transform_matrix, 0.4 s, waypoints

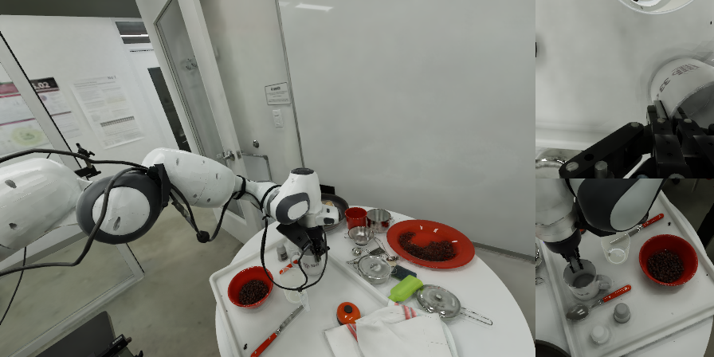R 759 -77 81, 0 0 -100, 24 97 0, 6. Camera 305 -461 666, 59 71 -39, 69 -69 -21
matrix: -0.971 0.239 0.002 0.759 0.239 0.971 -0.002 -0.077 -0.003 -0.001 -1.000 0.081; gripper: 0.006

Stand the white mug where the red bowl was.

matrix: -0.971 0.239 0.002 0.758 0.239 0.971 -0.002 -0.077 -0.003 -0.002 -1.000 0.125; gripper: 0.000
